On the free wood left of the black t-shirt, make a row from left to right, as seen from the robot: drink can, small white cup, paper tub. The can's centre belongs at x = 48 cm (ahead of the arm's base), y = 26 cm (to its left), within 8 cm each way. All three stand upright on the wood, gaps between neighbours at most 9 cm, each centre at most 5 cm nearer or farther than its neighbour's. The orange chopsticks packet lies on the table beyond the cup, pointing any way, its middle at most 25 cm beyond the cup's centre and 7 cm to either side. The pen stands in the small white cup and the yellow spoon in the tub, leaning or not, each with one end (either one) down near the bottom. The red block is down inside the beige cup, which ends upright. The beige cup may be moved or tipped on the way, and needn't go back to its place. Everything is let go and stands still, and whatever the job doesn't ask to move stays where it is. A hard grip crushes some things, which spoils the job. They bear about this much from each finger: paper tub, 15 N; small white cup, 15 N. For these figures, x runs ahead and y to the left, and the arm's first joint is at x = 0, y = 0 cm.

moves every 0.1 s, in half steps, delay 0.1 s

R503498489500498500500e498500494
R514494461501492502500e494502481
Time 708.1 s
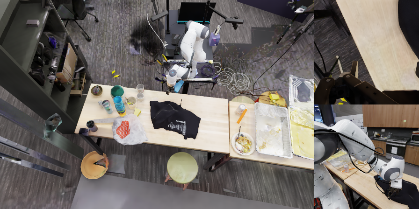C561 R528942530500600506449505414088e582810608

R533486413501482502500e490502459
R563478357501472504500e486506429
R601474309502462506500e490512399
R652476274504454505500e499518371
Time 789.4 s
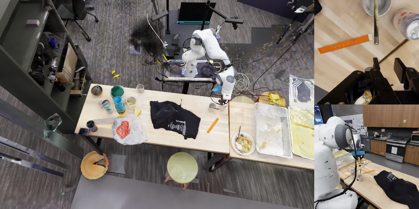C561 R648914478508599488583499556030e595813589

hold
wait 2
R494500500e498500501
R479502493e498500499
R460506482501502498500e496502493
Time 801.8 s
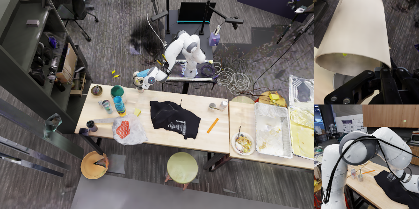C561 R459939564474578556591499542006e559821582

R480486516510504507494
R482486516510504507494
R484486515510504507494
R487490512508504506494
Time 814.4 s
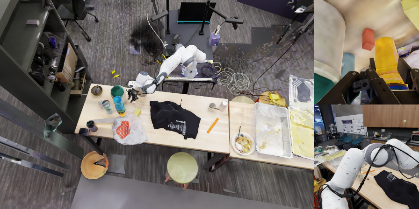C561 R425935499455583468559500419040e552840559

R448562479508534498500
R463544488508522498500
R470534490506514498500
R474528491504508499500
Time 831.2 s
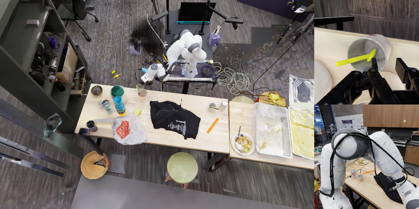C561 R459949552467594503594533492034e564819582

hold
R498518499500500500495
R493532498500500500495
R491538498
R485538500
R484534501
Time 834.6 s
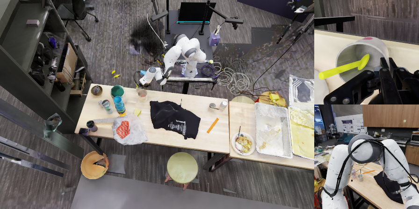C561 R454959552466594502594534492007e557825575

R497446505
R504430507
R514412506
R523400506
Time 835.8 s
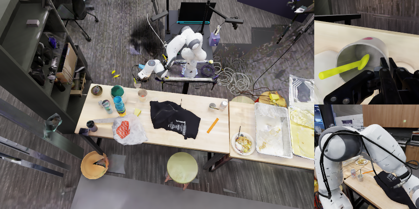C561 R452935552465594502593535494007e566816590

R521498507
R516496506
R509496504
R503496503
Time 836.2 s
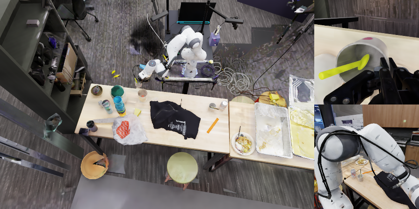C561 R454935553466594503594534493007e567815591

R500498500
hold
R498502499
R498502499
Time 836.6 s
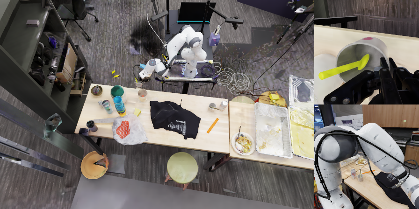C561 R455934553467594502594533492007e567815593

R496502499
R496502499
R496502499
R496502499
R496502499
R501474496502492499500
R505446490501486498500
R524434474501478496500
R540428459499474496500
R560444448498474494500
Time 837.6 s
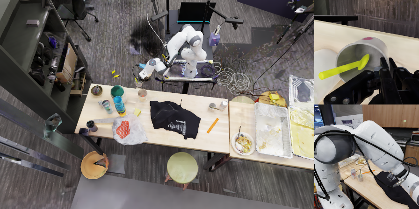C561 R456930551467594503594533500007e568814596

R572460438496474495500
R581474435496476495500
R586484438498476494500
R592488444498476494500
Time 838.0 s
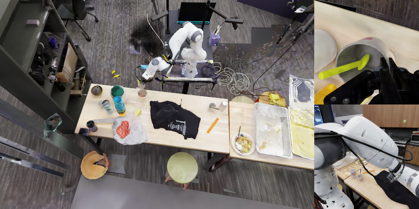C561 R464924543468595499594532512007e571812605

R594490450498476494500
R596490458498476494500
R600490463498478494500
R601490469498478494500
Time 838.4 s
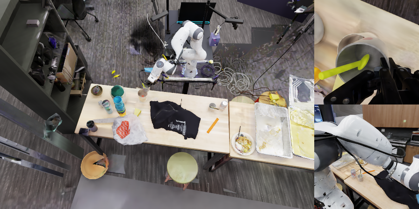C561 R478924534471596497592529525007e573812610

R605490474498478494500
R604492479499476496500
R605492480499476496500
R605494482499476496500
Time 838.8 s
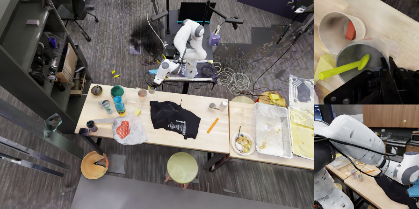C561 R490924529473596495590527535007e575812615

R604494485499478496500
R604494485499478496500
R604494485499478496500
R604496485501476496500
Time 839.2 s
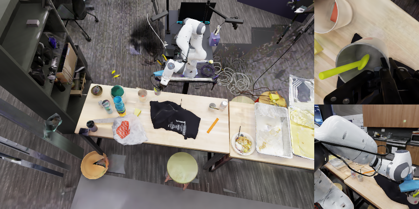C561 R504924525475597493586525545007e577812621

R604496485501476496500
R602498485501476496500
R602500485501476496500
R602502487500476494500
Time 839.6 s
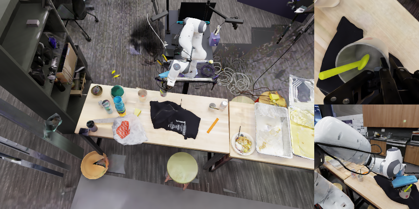C561 R518925522477597491580524555007e579812625

R604504487500474494500
R605504489500474494500
R607506488500474492500
R607508488500476492500
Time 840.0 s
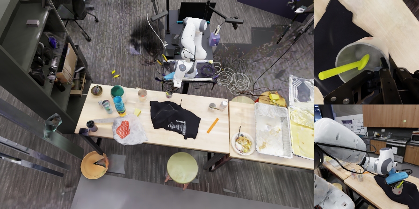C561 R532926519479597490574523564007e580812627

R607510488502474491500
R605510489502474491500
R605512489502474491500
R603514489500474492500
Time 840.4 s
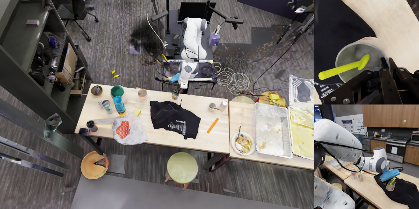C561 R546928517482598489566520572007e580813628

R603514489500474492500
R603516489499474490500
R602518487499474490500
R602520485497474490500
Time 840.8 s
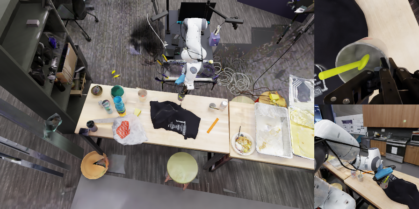C561 R562931515485598489557517581007e580812626

R601522483498474492500
R601524482500474492500
R598528480500474492500
R598528478500474492500
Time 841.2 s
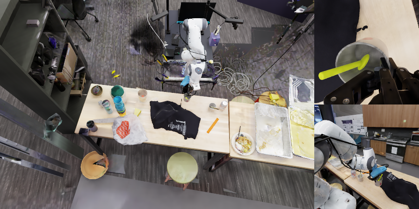C561 R575933514488599488548516586007e580812625

R598530478500474492500
R600530480502474491500
R600530480502474491500
R597532476502476491500
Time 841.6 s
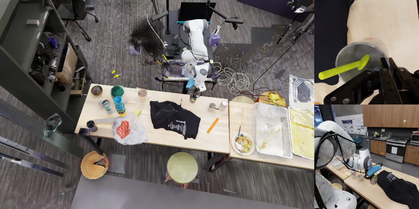C561 R589937512492599488538515591007e581811620

R596534472502476493500
R588544466500480494500
R583556462500484494500
R568566460501488496500
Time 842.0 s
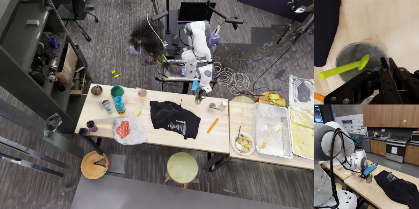C561 R602941511495599488529513595007e583810612

R554568462501494496500
R543562463
R533546470
R528538473
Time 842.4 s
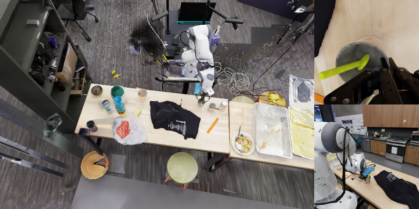C561 R608950508495599488524513596007e587811601

R526532476
R525530478
R524528481
R520524482
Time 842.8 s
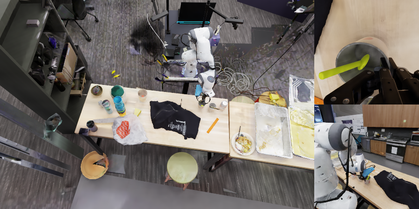C561 R611954506496599488524512596007e589812594

R516522483
R515522485
R513524486
R511520487
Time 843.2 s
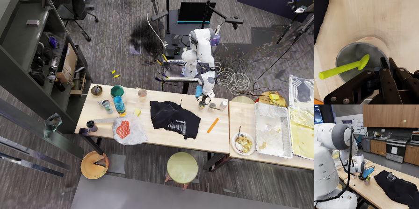C561 R612957505496599489524512596007e591812591

R511516487
R511510487
R509506487
R509504487
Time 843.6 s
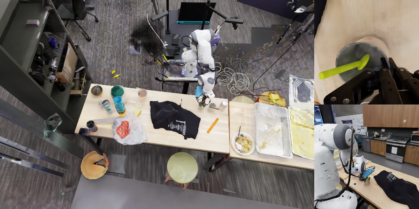C561 R612958505496599489525512596007e591813589

R509504489
R508506491
R503504495
R499504496
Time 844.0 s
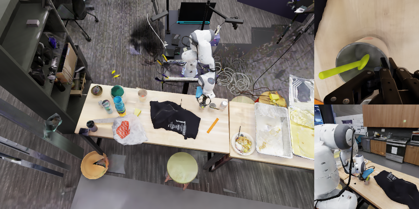C561 R613959504497599488525513596007e591813588

hold
hold
hold
hold
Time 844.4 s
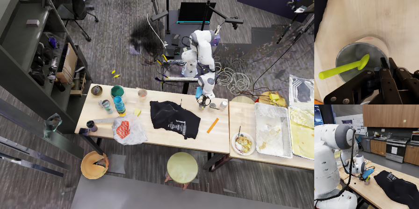C561 R613959503497599488526513596007e592813587

hold
hold
hold
R501498502500498500533
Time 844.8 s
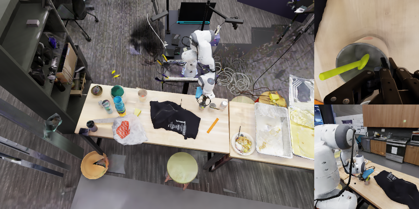C561 R613959503497599488526513596007e592813587

R501498502500498500533
R501498502500498500529
R501498502500498500520
R500460506500498500511
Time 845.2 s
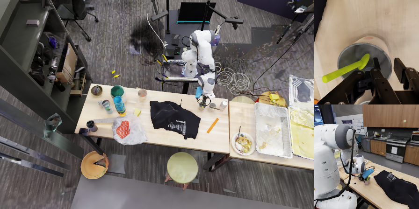C561 R613959503497599488526513596033e592813588

R500422508
R495388510
R487364512
R477356513
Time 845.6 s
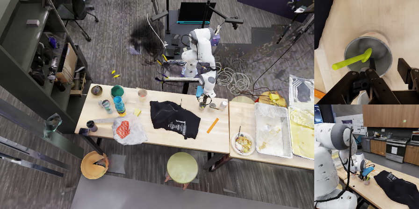C561 R613951503498599487525513596040e590812595

R471358515
R468362513
R466366514
R475406513
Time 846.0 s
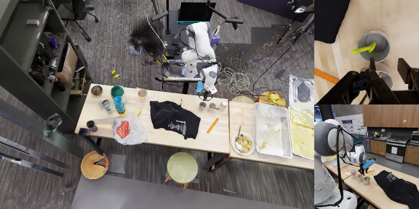C561 R611931502498599486525514596040e585810611

R483446513
R489480513
R491496513505502503500
R493500510507502502500
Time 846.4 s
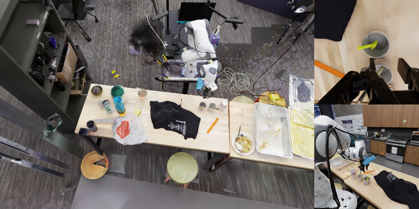C561 R609921502498599486525514596040e583811618

R493500510505502503500
R493498506
R497496503
R496496501
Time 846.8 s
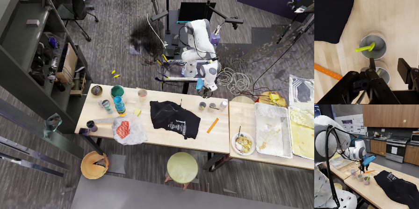C561 R608922504497599488525512596040e584811618

R498496501
hold
hold
hold
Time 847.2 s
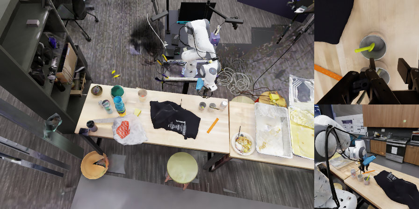C561 R608922504497599488525512596040e584811618

hold
hold
hold
hold
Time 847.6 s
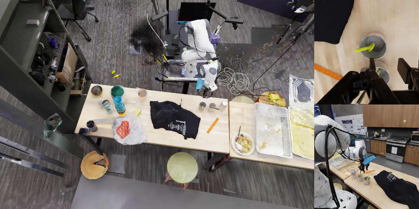C561 R608921504497599488525512596040e584811618

hold
hold
hold
hold
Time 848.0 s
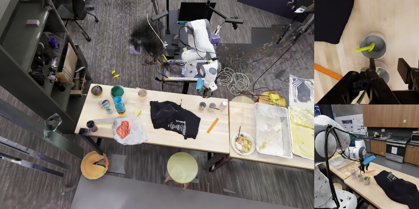C561 R608921504497599488525512596040e584811618

hold
hold
hold
hold
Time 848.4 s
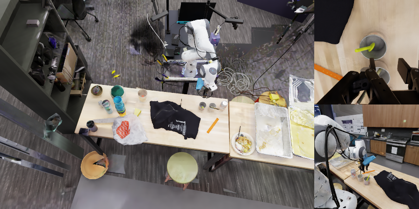C561 R608921504497599488525512596040e584811618

done
